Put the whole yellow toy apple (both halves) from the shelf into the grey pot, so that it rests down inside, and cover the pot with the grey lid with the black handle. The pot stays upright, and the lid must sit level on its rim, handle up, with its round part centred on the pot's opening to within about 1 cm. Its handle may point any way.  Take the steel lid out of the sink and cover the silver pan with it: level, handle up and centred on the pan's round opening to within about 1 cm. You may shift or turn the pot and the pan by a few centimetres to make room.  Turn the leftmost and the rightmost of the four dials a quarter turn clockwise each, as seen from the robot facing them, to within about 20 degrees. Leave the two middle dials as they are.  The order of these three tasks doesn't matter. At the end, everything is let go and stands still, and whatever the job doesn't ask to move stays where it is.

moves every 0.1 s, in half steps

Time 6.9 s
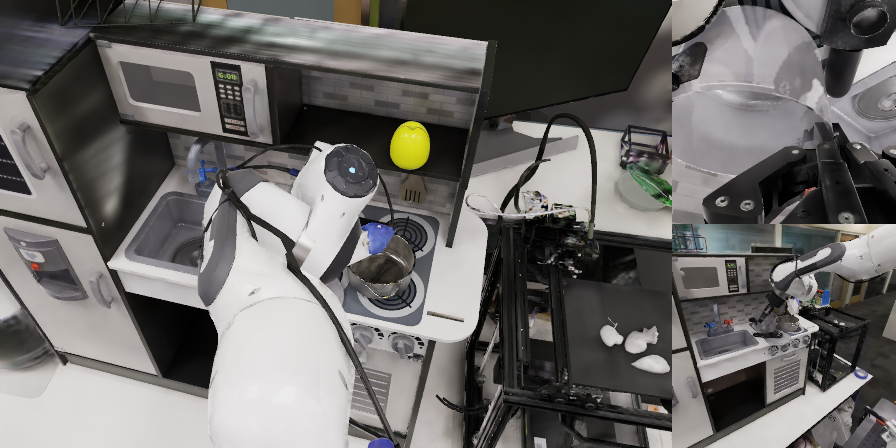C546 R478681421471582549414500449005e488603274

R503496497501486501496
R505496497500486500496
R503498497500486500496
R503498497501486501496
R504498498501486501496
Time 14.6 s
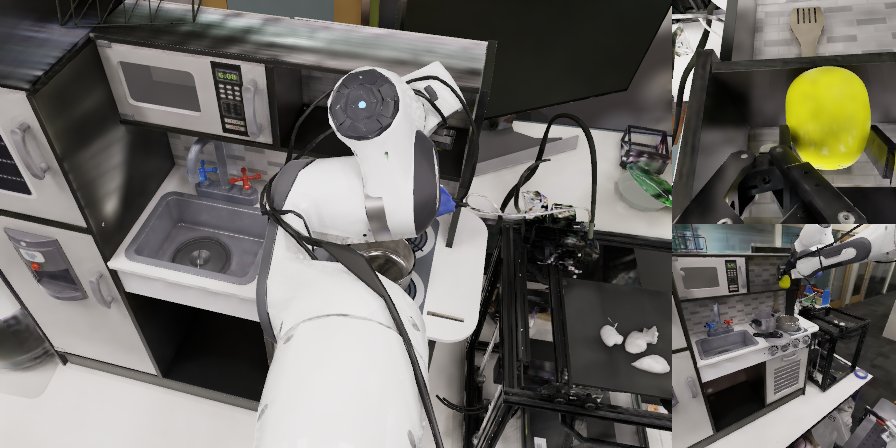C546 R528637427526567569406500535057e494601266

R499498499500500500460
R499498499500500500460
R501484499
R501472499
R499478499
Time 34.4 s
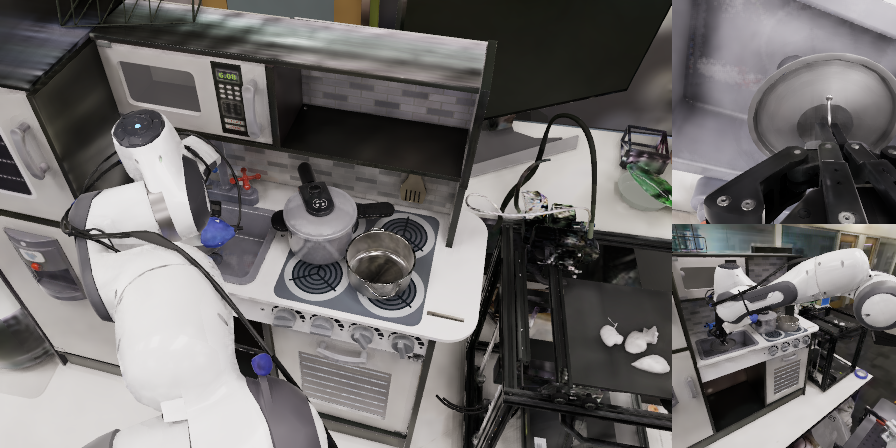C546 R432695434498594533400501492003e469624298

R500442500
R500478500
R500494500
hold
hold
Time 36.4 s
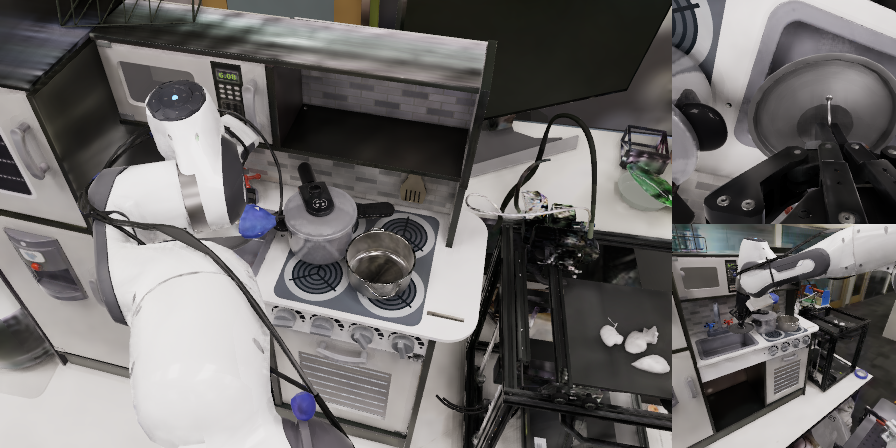C546 R452677420498594533400501492003e478609281

R527484479
R530484478
R540480476
R559468464
R534478477
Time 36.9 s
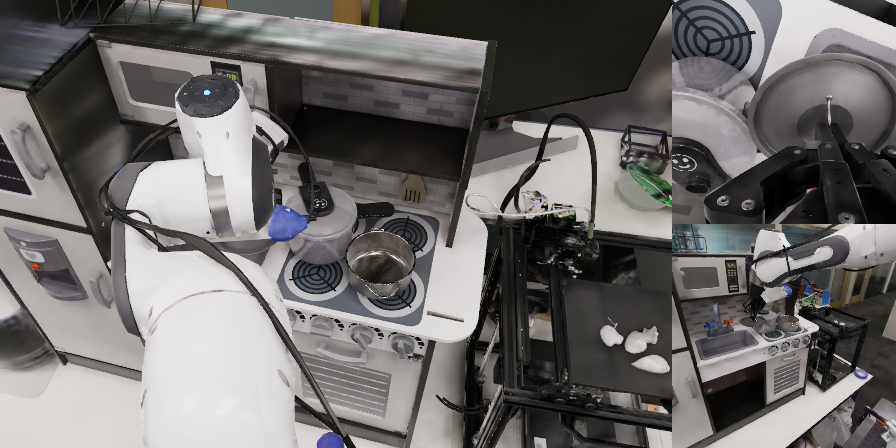C546 R463670413498594533400501492003e482603273

R530488484
R545488486
R569474476
R539480481
R532490488
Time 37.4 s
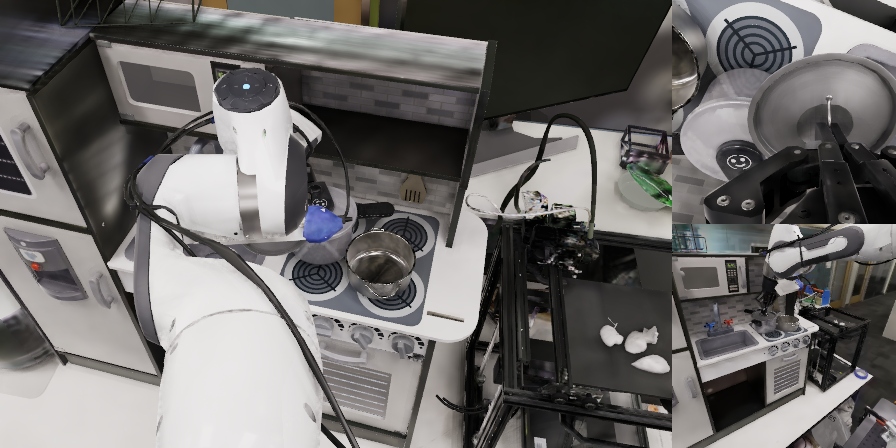C546 R474666409498594533400501492003e485601267

R548494494
R576484490
R543486490
R531494495
R550498501
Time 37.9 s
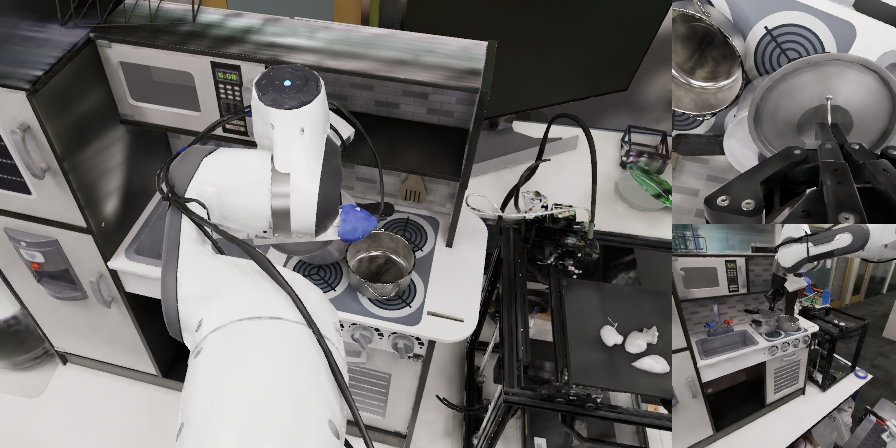C546 R485664407498594533400501492003e487600265

R579492501
R545492500
R531494501
R547496504
R578494505
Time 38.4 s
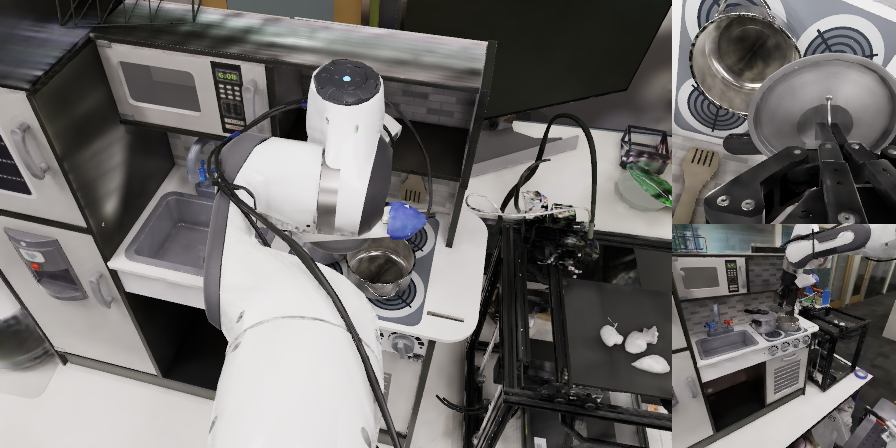C546 R503662407498594533400501492003e490600265

R546496506
R533506505
R548512506
R570512506
R544534507
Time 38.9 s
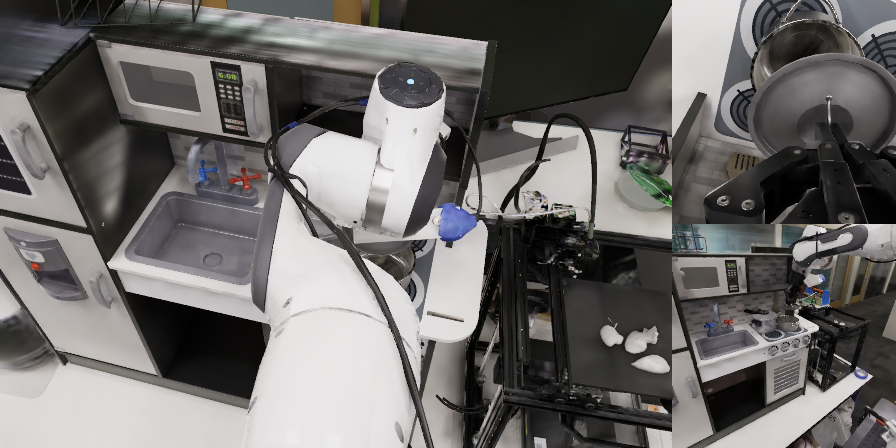C546 R517665407498595532400501492003e492601268

R513552506
R507548504
R507536504
R501528501
R499534501
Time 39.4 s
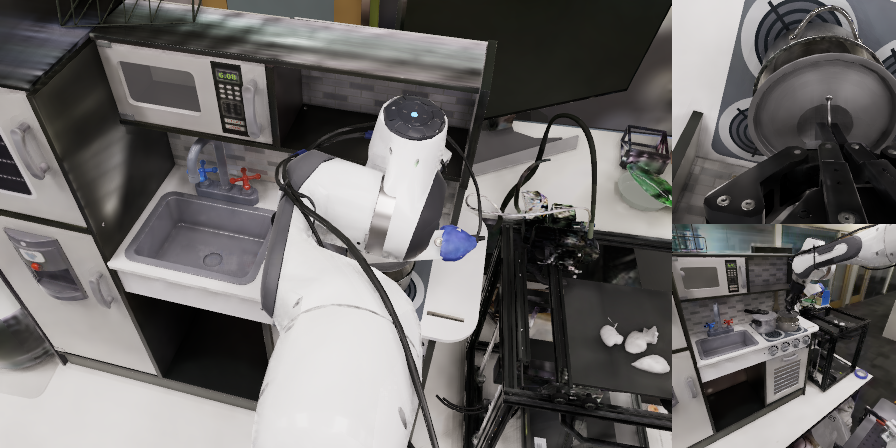C546 R518675408498595532400500492003e493602269

R500530503
R500516503
R500512503
R500514503
R500516503
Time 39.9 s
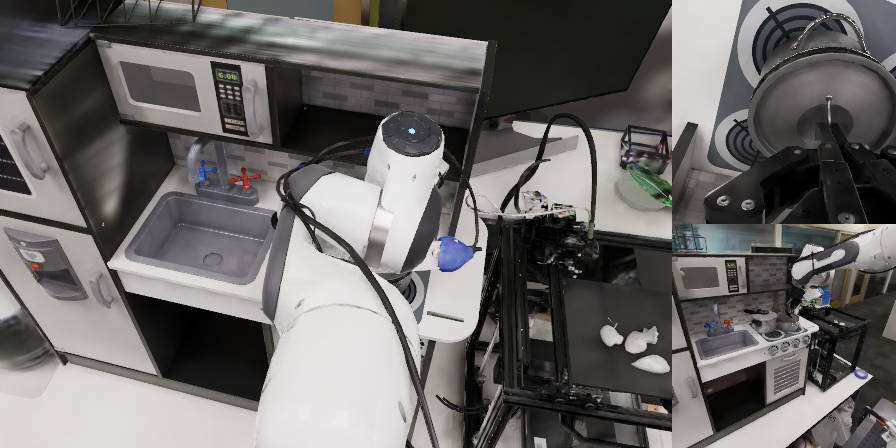C546 R518680408498595532400501492003e493602270

R500514503
R500514503
R500510503
R502506504500500500518
R501502501500500500518
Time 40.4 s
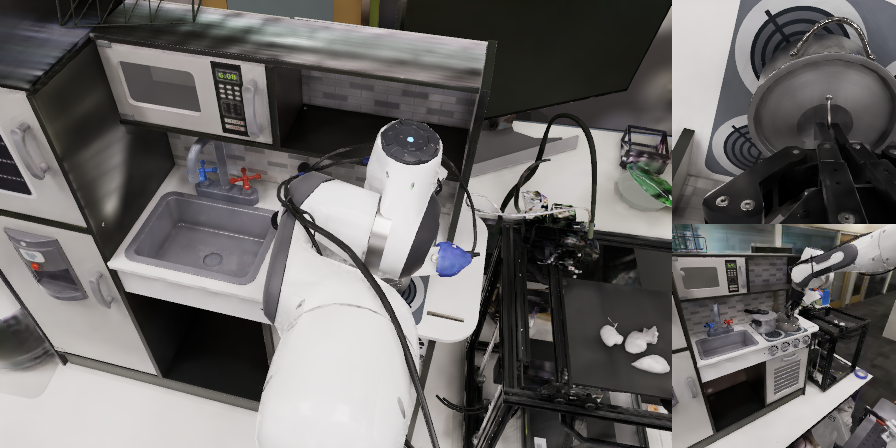C546 R518683408498595533400501492004e493602271

R501500501500500500516
R500502503500500500506
hold
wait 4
R501484484500494494500
R502468467499490489500
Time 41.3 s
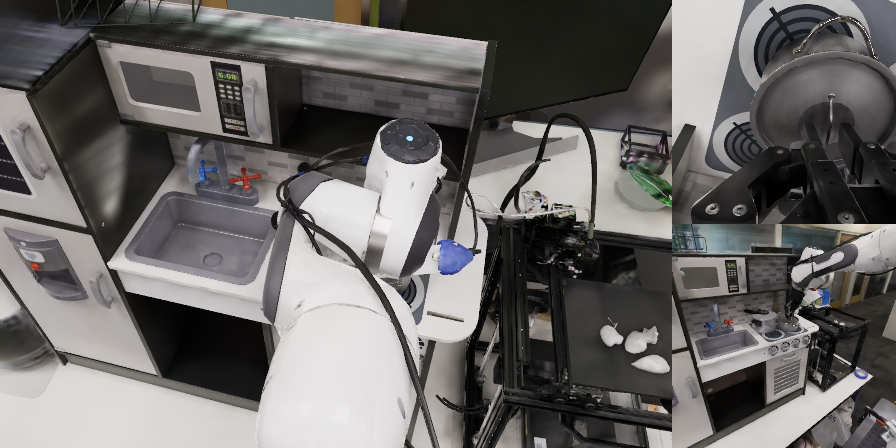C546 R518681407499595533401503489021e493602269

R503464446497484479500
R504474439497480473500
R502492443496478472505
R504496447497478470505
R504500450497478470505
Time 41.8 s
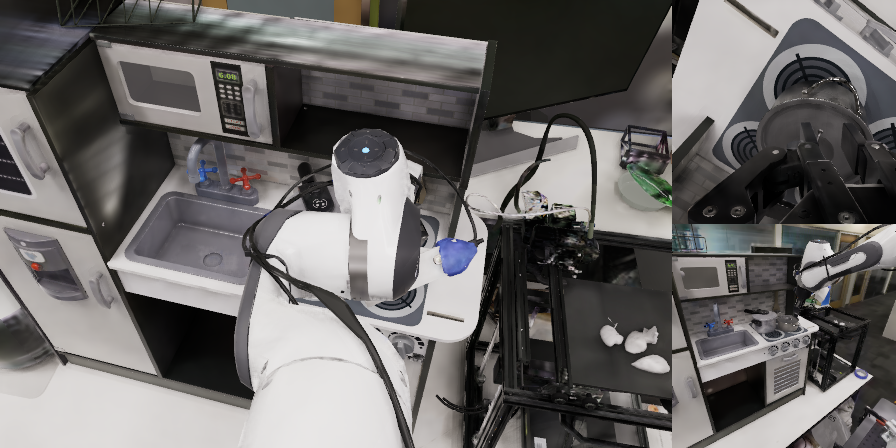C546 R519676395514594531407524471025e491598257

R503502452498478472500
R503508454496478472500
R506508457496478472500
R502508459496478472500
R503508460496478472500
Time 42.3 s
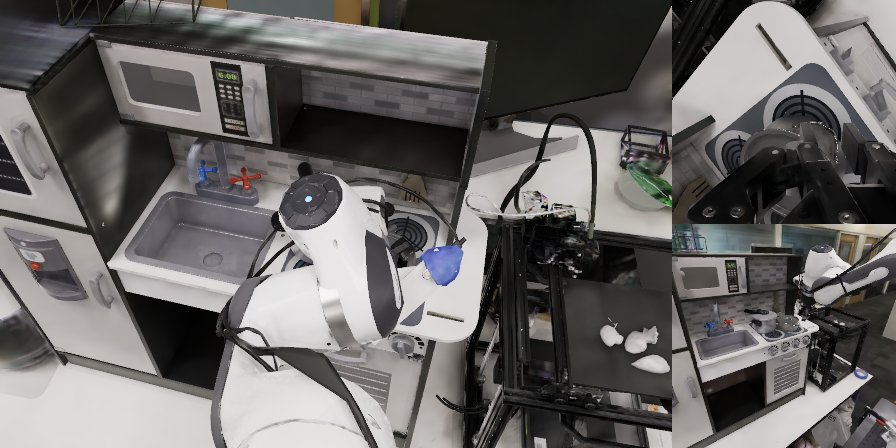C546 R519678382533589532427546448026e489596245

R502510462496478472500
R504510466496476472500
R504512466496476472500
R504512466496478472500
R501514469494478471500
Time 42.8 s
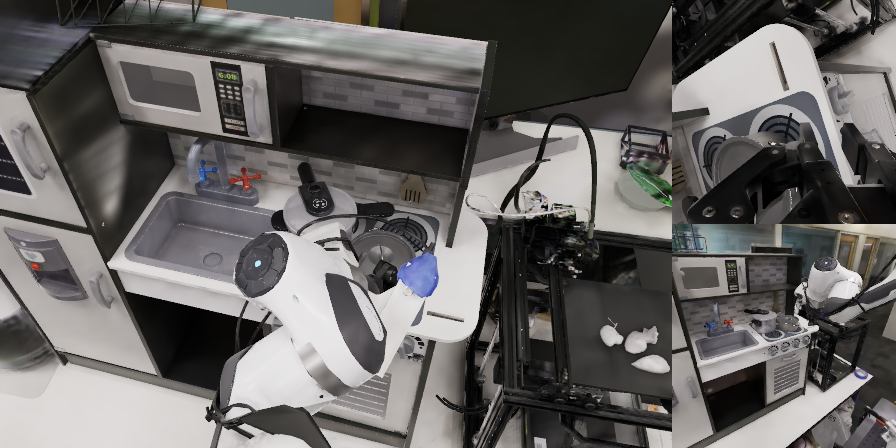C546 R520681374547580537455558432026e488595236

R501516472494478471500
R503516476496478472500
R503516476497478473500
R503516476496476472500
R502518477497476470500
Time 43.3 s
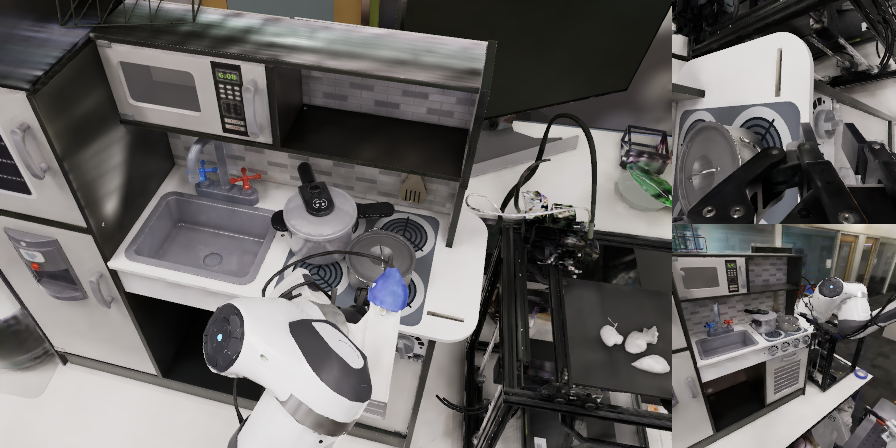C546 R520685369557570543484561422026e486596232

R503518481497478470500
R502520483496478472500
R502518486497478473500
R502518486498478472500
R501520487497478470500
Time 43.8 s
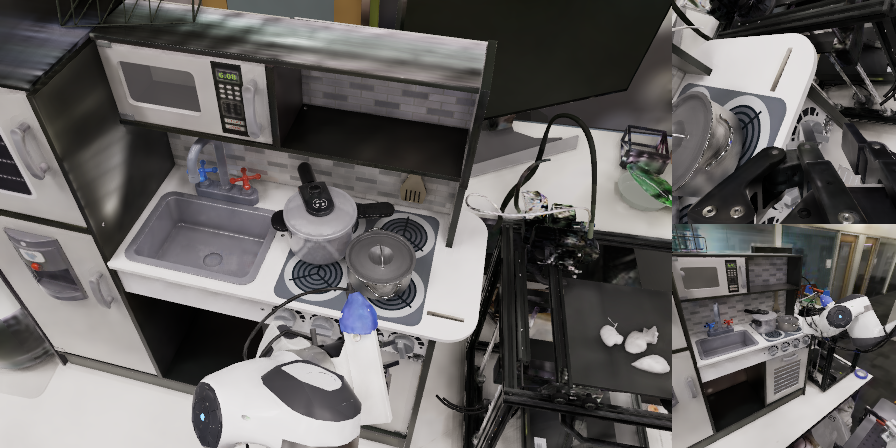C546 R520691364564555554520556420026e484596230

R500520492497478470500
R502520494500478470500
R504526493500478470500
R501526496500480470500
R500522497500480470500
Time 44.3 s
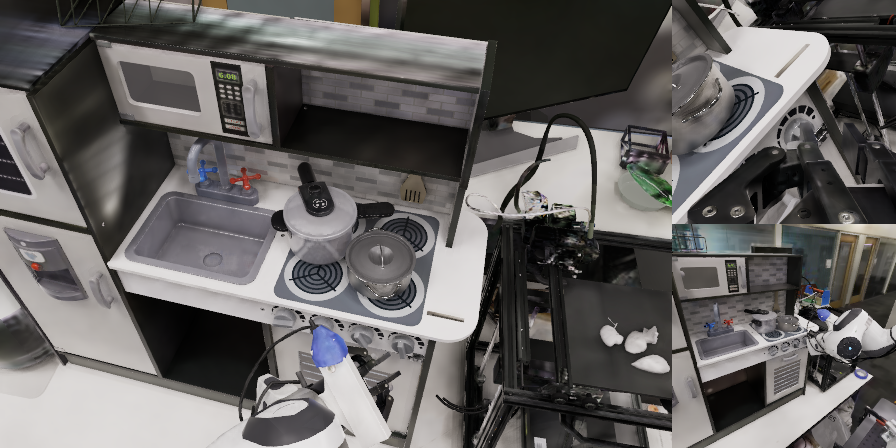C546 R520697363565538566550543425026e483596233

R501522501498478469500
R503526500498478469500
R501526501500480470500
R500526503500480470500
R500524506501480469500
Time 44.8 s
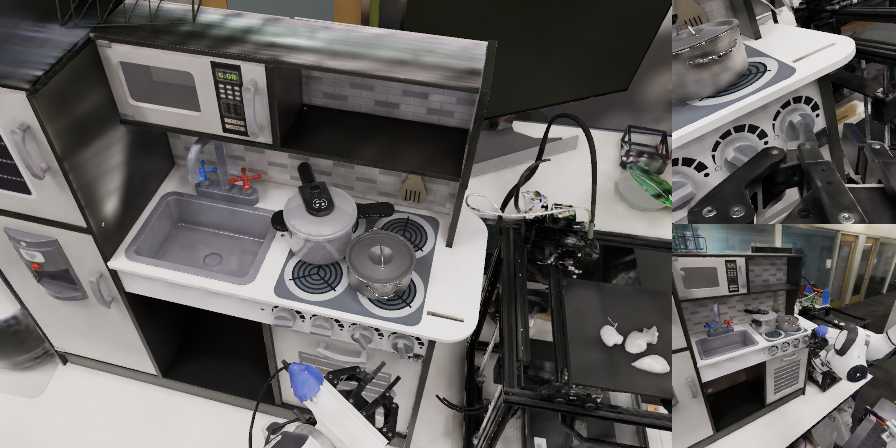C546 R520704363560522577574523437026e484596242

R502526507501482469500
R500528508501482469500
R500524508501482472500
R502514504502488483500
R502510504501492487500
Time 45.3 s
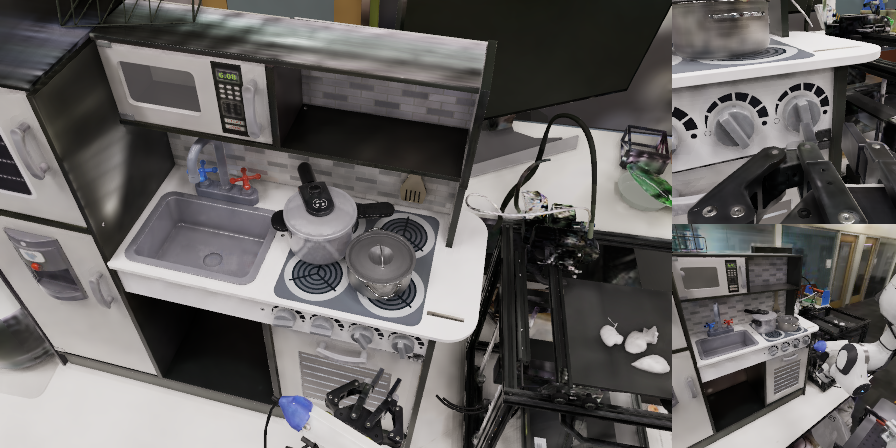C546 R521710365553509584584505447026e487597255

R498508506501492484500
R502514504501492484500
R503516503501492487500
R500510506501492487500
R500510506501492484500
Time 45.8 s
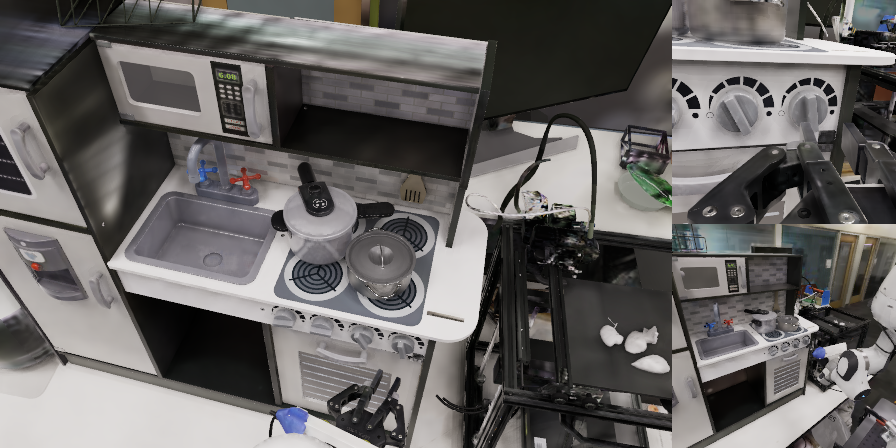C546 R520713366547502588588492453026e489599263

R500508503501494490500
hold
R499496501
R497496500
hold
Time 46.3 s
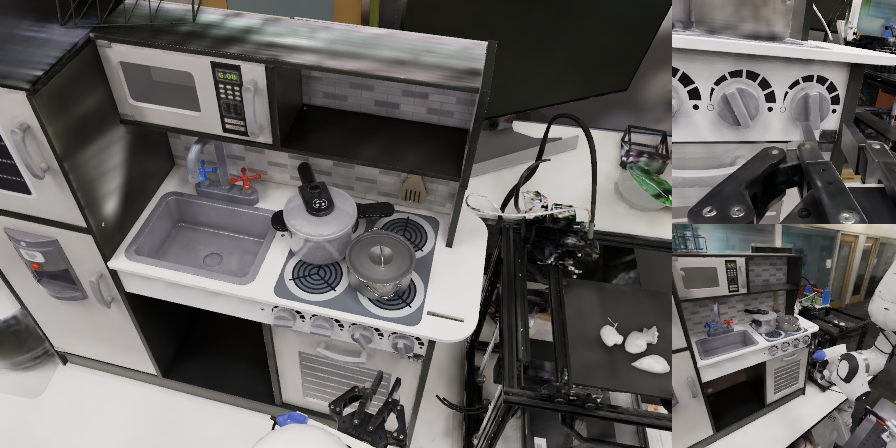C546 R521714366546501589588489454026e490600266

hold
hold
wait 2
R507500517497500492500
R515502532494500486500
R519506541494500489500
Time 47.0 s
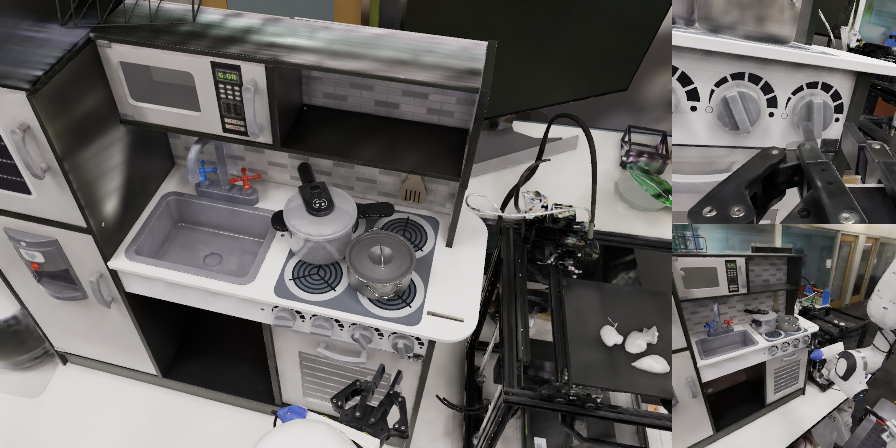C546 R522713369546500589588484455026e491600267

R519508536495500493500
R514504526497500495500
R508504515
R506504514
R506502514
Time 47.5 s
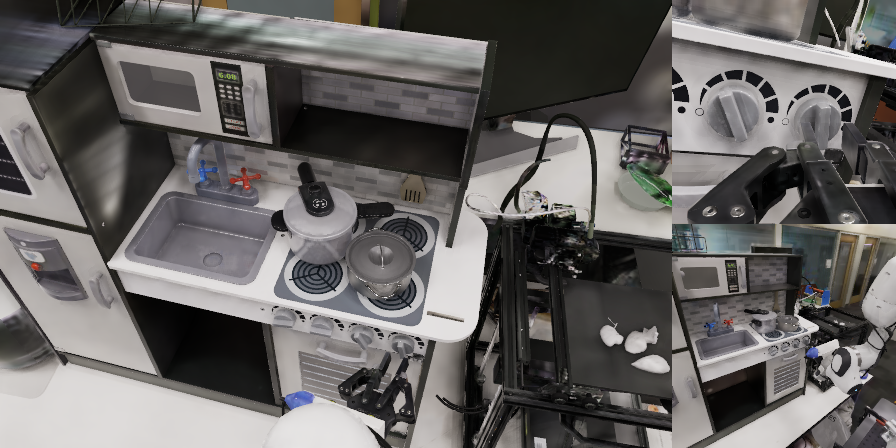C546 R525713375546500589587479455026e493602270

R509504516
R509504514
R508504512499500499475
R506504514499500499475
R505504510499500499478
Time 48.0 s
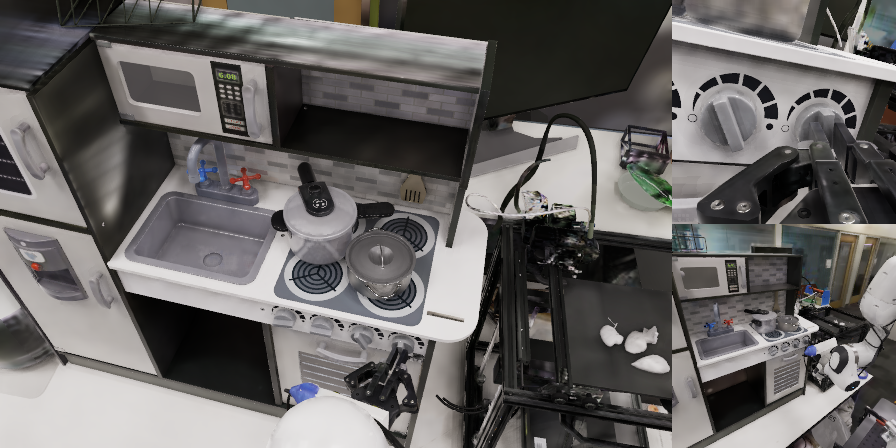C546 R526713378546500589587479456011e494603272

R505504507500500500488
R503504505500500500491
R503504505500500500491
R503504505508500515491
R503504505516500533491
R503504505529500558491
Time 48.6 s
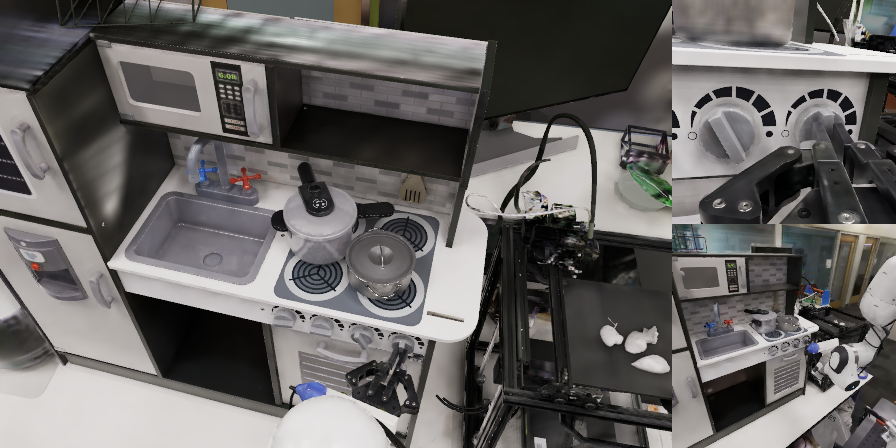C546 R527713378545500589589492455009e494603272

R502504504538500577491
R502504504543500584491e496504507
R500504506546500589491e495504509
R500504506548500591491
R499504507548500591491
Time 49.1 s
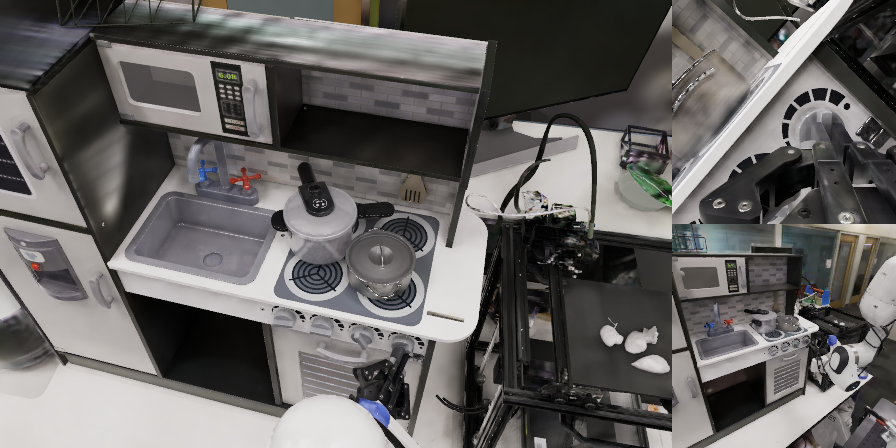C546 R527714378546500589553580473009e494603272

R499502507540500576491
R499502507530500559491
R499502507518498537517
R498500506510498519517
R498500506505500507516
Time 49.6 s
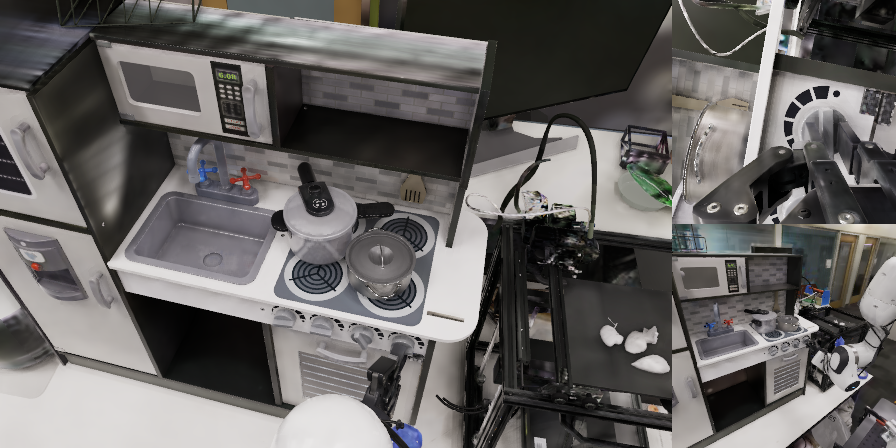C546 R526713379545500589517598492022e495603272

R500502500501502501506
hold
hold
hold
hold
hold
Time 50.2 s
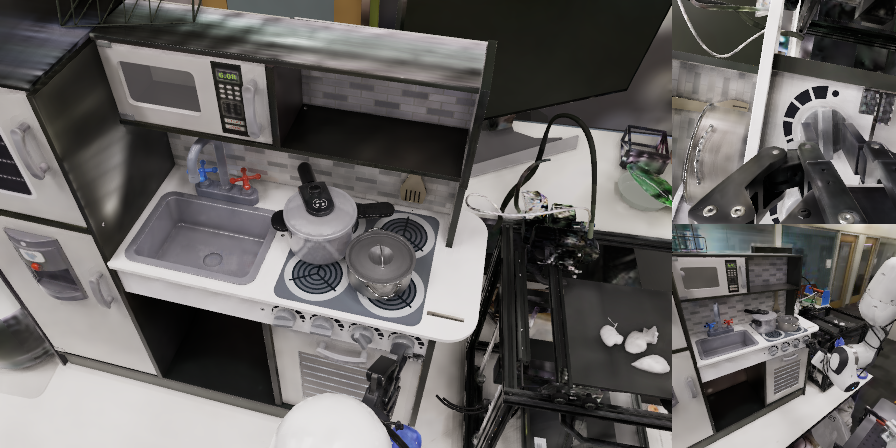C546 R526714379546500589516598492025e494603272

hold
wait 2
R487500478
R473500455
R452496446499498499500
R439494457500496497500
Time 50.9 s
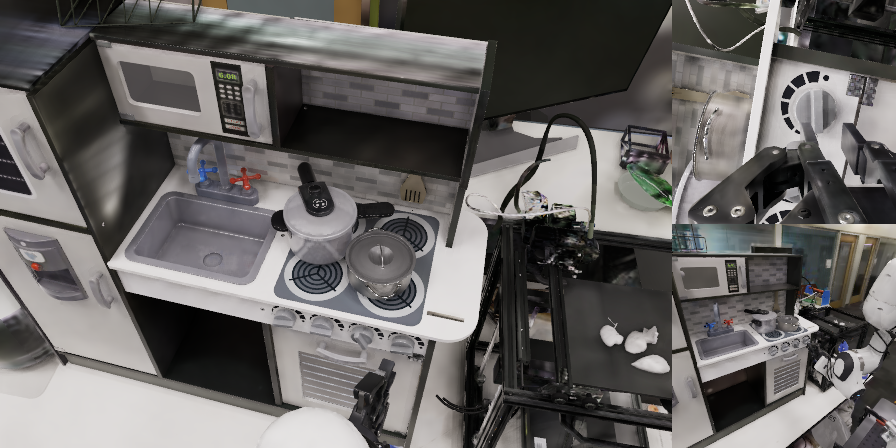C546 R519714371545500589517598491025e492602270

R446496473
R447498490500496497500
R439498505498494496500
R438496512498494496500
R437500514497496495500
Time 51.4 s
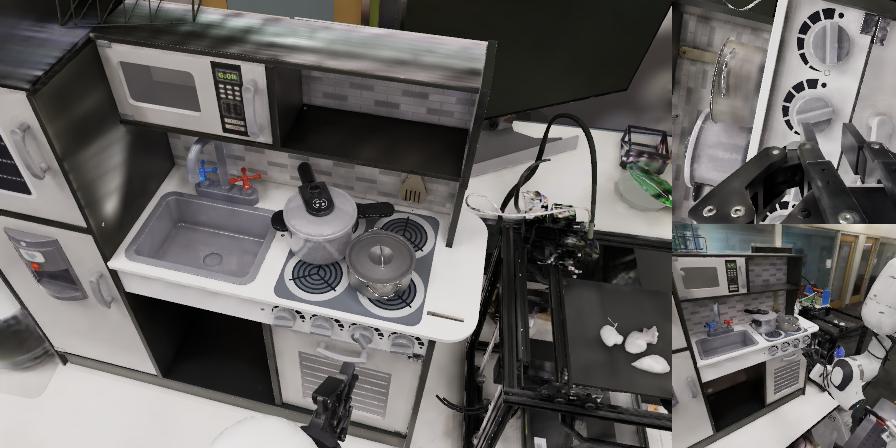C546 R504714370540500591521597491025e487601269

R437500519497496495500
R439500521498496496500
R440500519498496496500
R439502518498494496500
R439500518498494496500
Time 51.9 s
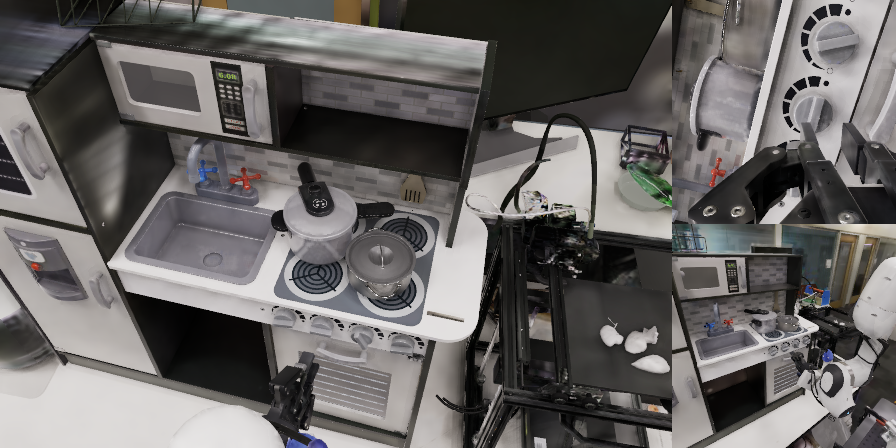C546 R488714375536500593525596491025e483603271

R449500516498496496500
R455500514498496496500
R462502512
R471500509500498497500
R478498507
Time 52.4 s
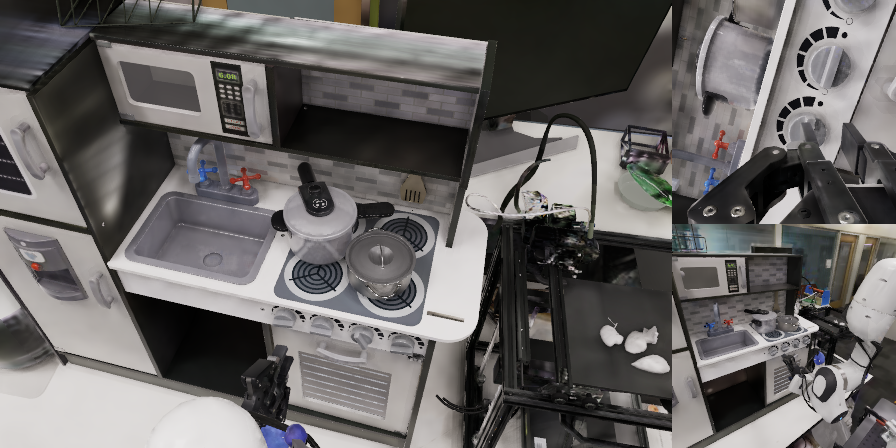C546 R476714379533500595528596491025e481604274

R482500505
R485500505499498499500
R485500505
R486500504
R486500504
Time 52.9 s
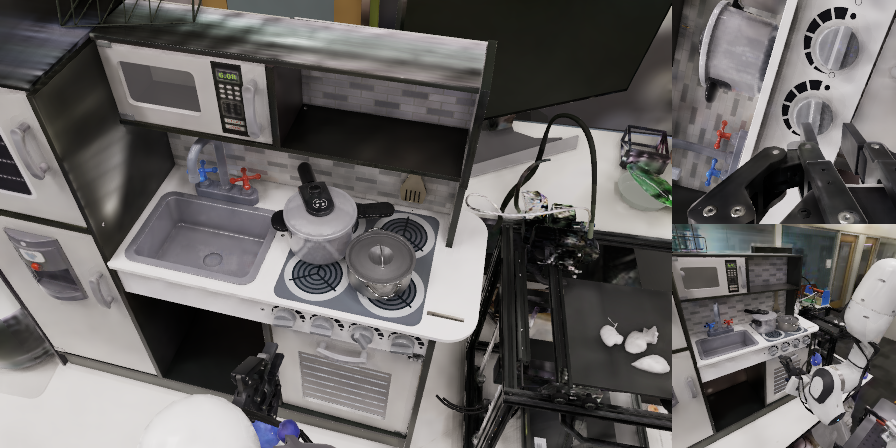C546 R472714380532500595529595490025e480605275

R486502504499498499500
R492500503
R496500502
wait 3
R504500514502500507500
R509500529505500515500
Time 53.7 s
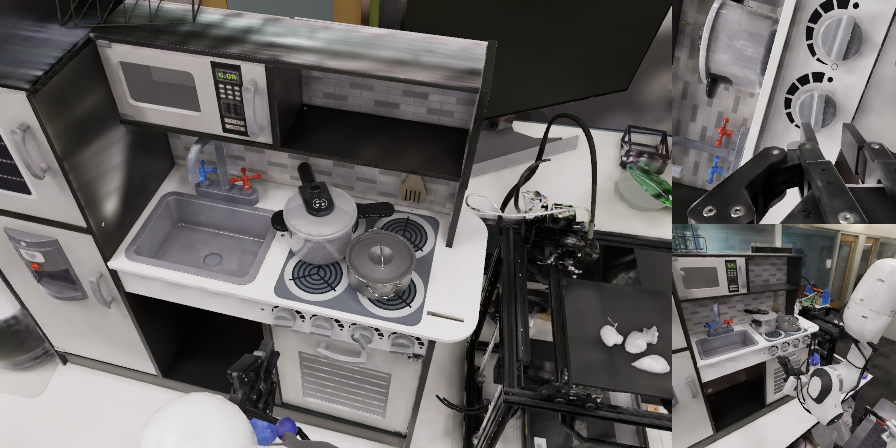C546 R471713382531500595525596491025e480605276

R514502539505500512500
R513504536503498508500
R509502526502498507500
R505500512
R503500511
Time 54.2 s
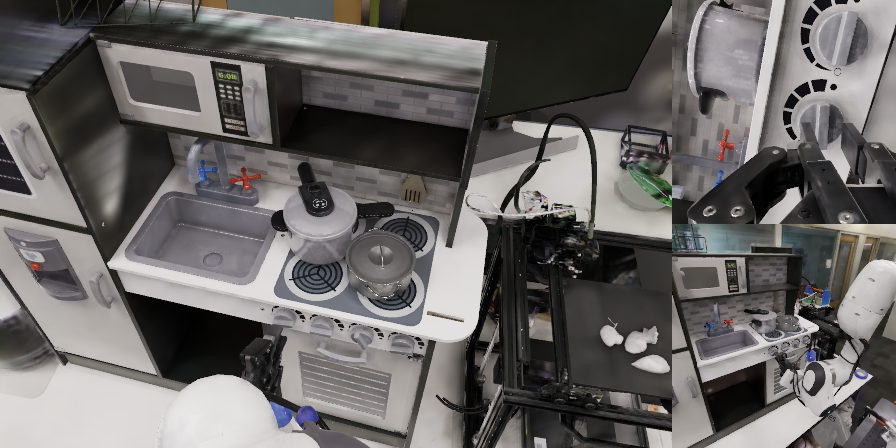C546 R474714388531500595519598494025e482607279

R502500513
R505502518
R505502515
R505502512500500500475
R503500511500500500475
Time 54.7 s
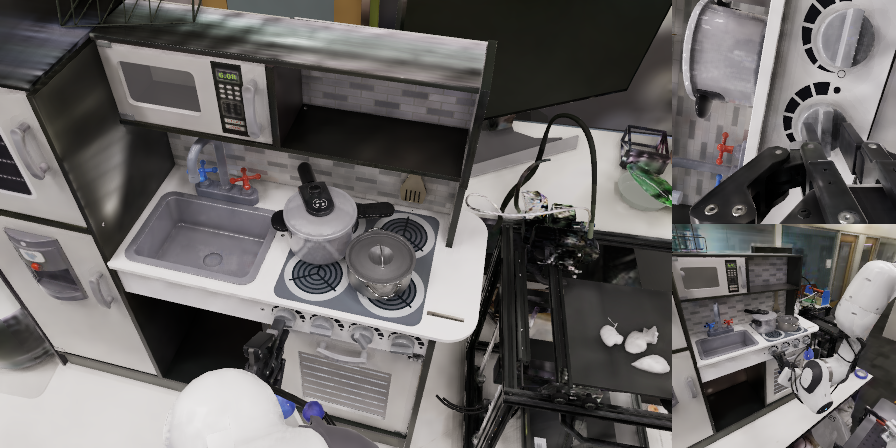C546 R475714392531500595519598494017e483607281

R503500508500500500478
R503500505500500500488
R502498504500500500492
R502498504500500500492
R502500504505500518492
R502498504512500535492
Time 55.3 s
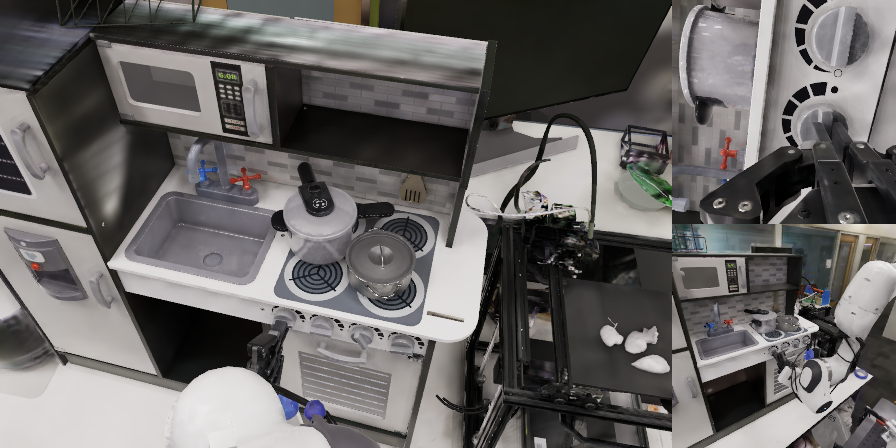C546 R475714392531500595510599497009e483608281

R502498504521500561492
R502498504527500581492
R502498504532500590492
R502498504532500596492
R502498504532500596492
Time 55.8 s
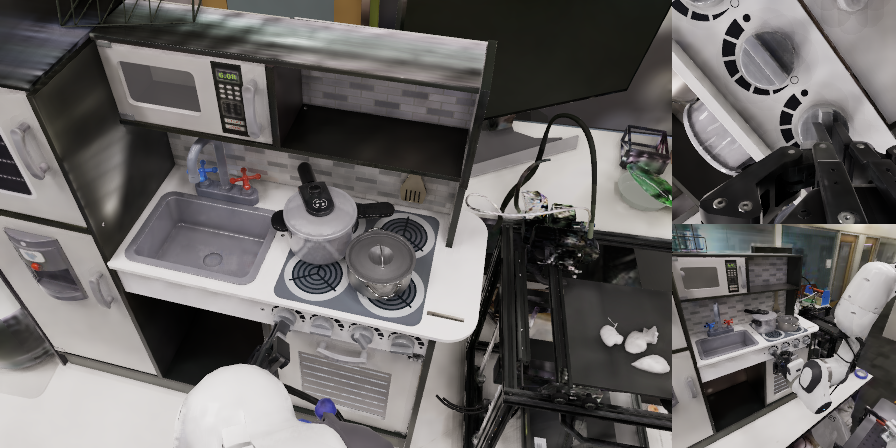C546 R475714392532500595434572522009e486608282

R502498504531500595492
R502498504527500578492
R502498504522500562492
R502498504514500539517e500502503
R501500501507500519517
